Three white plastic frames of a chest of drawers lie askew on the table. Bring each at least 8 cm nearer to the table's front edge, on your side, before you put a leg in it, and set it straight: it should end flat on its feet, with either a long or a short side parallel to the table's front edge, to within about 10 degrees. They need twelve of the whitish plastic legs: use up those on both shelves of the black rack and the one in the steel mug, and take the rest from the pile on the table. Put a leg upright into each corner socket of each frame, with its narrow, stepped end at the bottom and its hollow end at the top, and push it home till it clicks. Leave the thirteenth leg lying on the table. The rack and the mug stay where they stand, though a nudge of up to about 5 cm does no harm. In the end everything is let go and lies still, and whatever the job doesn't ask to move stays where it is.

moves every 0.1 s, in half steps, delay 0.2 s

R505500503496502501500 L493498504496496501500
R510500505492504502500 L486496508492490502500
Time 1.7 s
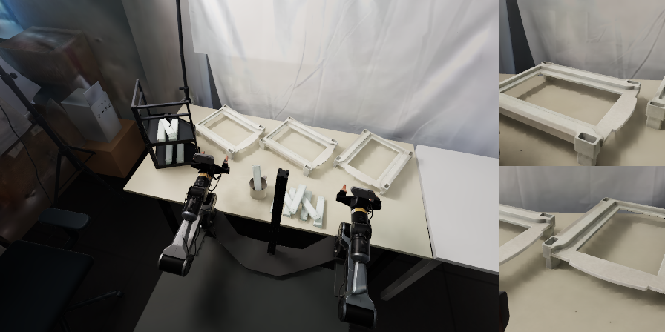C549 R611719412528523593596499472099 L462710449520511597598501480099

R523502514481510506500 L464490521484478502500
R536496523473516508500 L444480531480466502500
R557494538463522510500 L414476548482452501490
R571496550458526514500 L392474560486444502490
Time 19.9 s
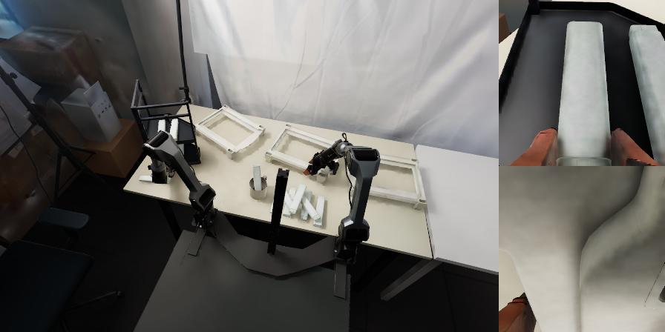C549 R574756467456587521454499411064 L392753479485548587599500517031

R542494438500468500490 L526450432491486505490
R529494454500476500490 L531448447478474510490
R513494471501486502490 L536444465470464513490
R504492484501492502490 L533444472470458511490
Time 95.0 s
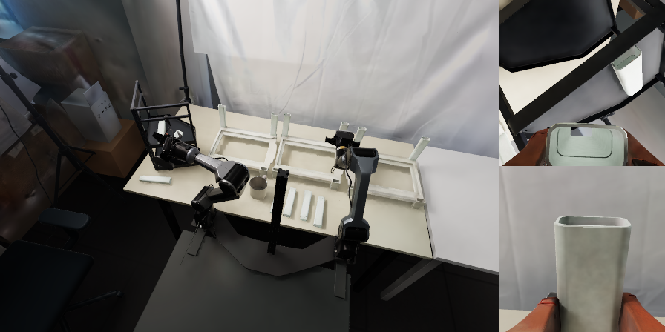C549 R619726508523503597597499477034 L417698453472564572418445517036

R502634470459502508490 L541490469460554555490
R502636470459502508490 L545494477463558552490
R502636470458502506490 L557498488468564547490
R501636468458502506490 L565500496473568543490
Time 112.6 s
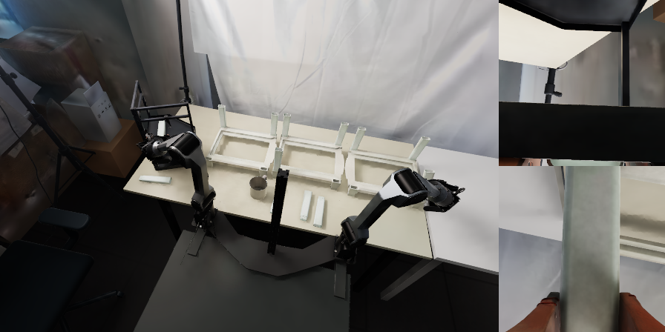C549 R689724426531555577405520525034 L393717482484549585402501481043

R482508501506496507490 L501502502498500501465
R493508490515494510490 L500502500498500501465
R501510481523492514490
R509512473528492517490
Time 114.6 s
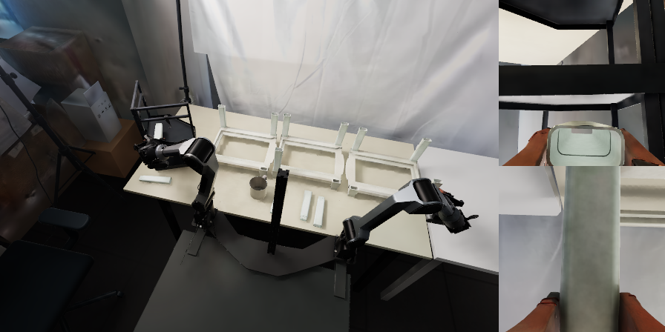C549 R691725417522537590403501523034 L394708468481551584402495481036

R482574487484500517490 L568458433456524563490
R480574487484498517490 L566458441456528565490
R480574487486500517490 L566460448456532565490
R480574487485498515490 L566466454458538562490
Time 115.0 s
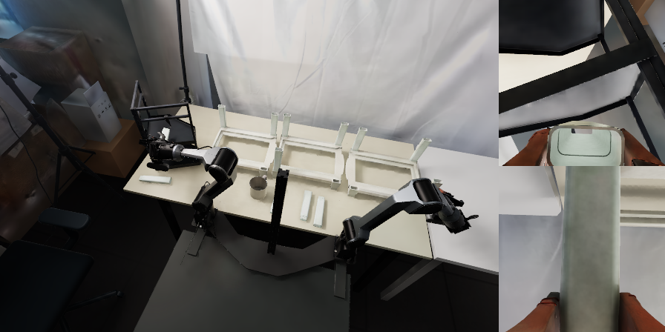C549 R691725417522537590403501523034 L406700455473561574408460499036

R480574487484498515490 L563470459459540562490
R480574487484500515490 L561480466458548558490
R482574487486500517490 L561488472460554555490
R480574487484500517490 L563494482462562550490
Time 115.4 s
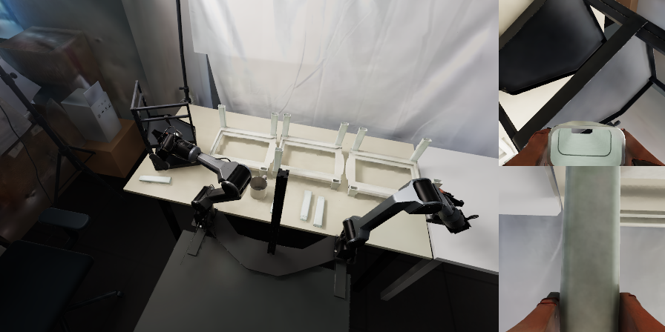C549 R691725417522537590403501523034 L417695448466567566430435530036

R480574487484500515490 L566498489466566547490
R482574487484500517490 L573500502472570541490
R480574487484500517490 L577500509478574538490
R480574487486500517490 L584502517485578534490
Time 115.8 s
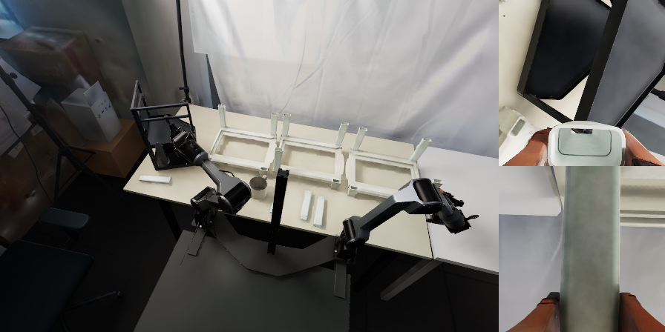C549 R691725417522537590403501523034 L428693446470571564466430562036

R480574487485498515490 L590502524488580531490
R480574487484500517490 L598502528489580526490
R480574487484500517490 L601502531490580522490
R482574487484500517490 L601504533489580520490
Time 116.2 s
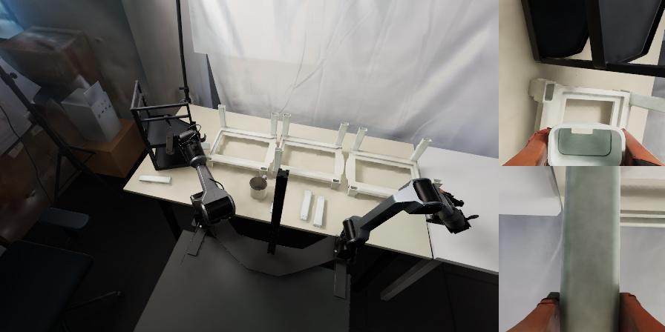C549 R691725417522537590403501523034 L443694450488573567509434574036

R482574487485500515490 L606504534487580520490
R480574487485498515490 L614504534489582520490
R480574487484500517490 L618504533490580522490
R480574487484500517490 L620506532492580523490
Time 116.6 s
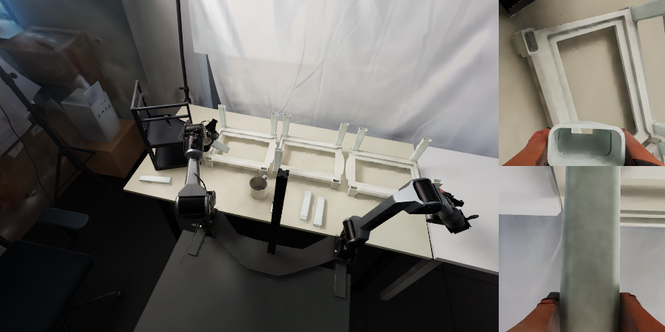C549 R691725417522537590403501523034 L460695455510578562549442565036

R480574487486500517490 L621506532495578524490
R482574487485500515490 L623508531498578528490
R480574487484500517490 L628510532502578529490
R480574487484500517490 L630514531505576532490
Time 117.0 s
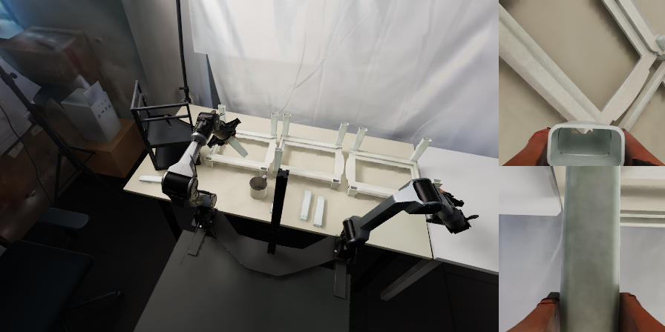C549 R691725417522537590403501523034 L481696460526584548579453539036

R482574487484500517490 L629516529507574531490
R480574487484500517490 L620524526503566532490
R480574487485500515490 L608534521499560534490
R480574487485498515490 L572552511493542527490
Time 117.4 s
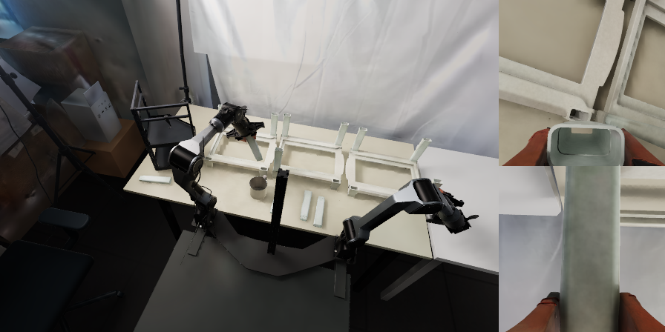C549 R691725417522537590403501523034 L503700465530589535595468501036

R480574487484500517490 L540564503492526521490
R482574487484500517490 L515556500493512512490
R482574487484500517490 L504544501498506507490
R482574487484500515490 L499528502
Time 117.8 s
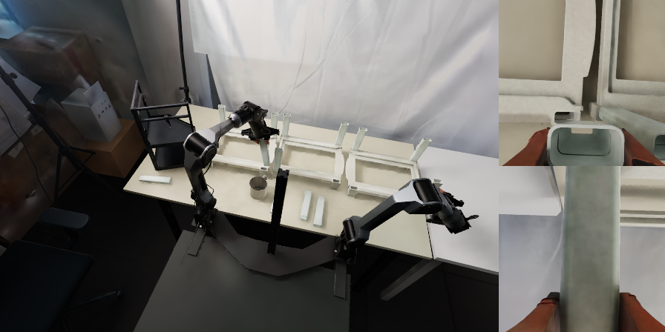C549 R691725417522537590403501523034 L515708467524594525596480480036

R480574487485500515490 L499516502
R482574487484500515490 L499508502
R480574487484500517490 L498504501
R482574487484500517490 L496504501
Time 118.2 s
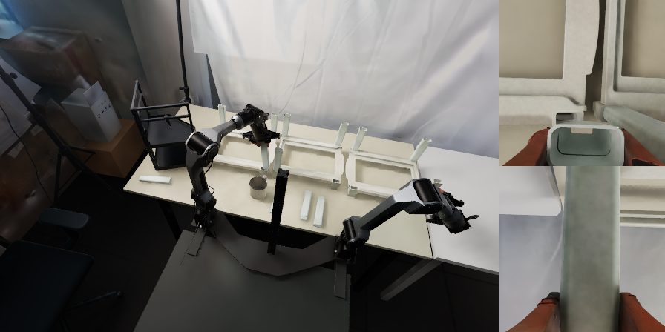C549 R691725417522537590403501523034 L516712467523594524596482479036

R482574487484500517490 L496504501
R480574489484500517490 L496504501
R482574488484500515490
R480574487484500515490
R480574487484500515490
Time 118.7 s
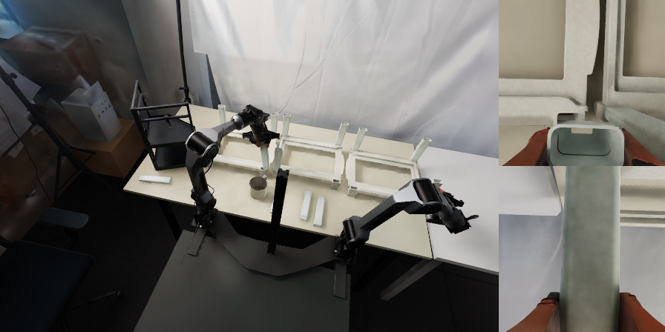C549 R691725417522537590403501523034 L515712467523594524596482478036

R482574487484500517490
R485562490487500514490 L498514501498500501490
R487552491491500511490 L498530501494500502490
R493528496496500507490 L498530501
R500502500503502503490 L498524499494500502490
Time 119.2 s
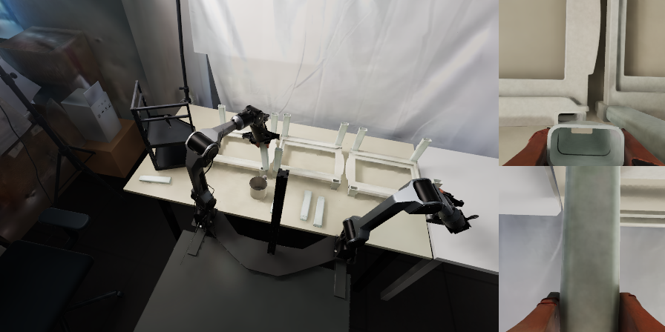C549 R691725417522537590403501523034 L515713467522595523596483478036

R502498501504502501490 L497516505
R505492503504502499490 L495516512494498502490
R503494503504500501525 L489518520494498502490
R501496502502500501525 L484518523
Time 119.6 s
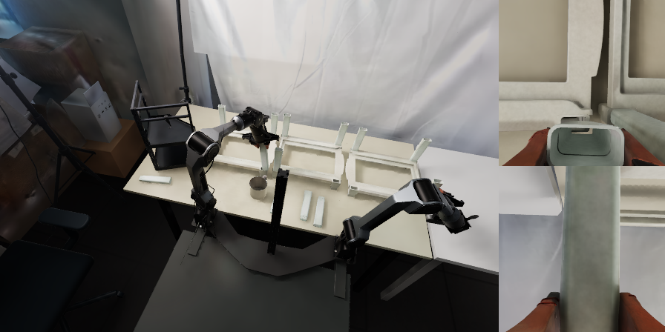C549 R692725417522537590403501523034 L515715468522595524596483477036

R501498502502500501520 L478518519495500504490
L477516515
R493496490 L476516511
R489492476 L477512507
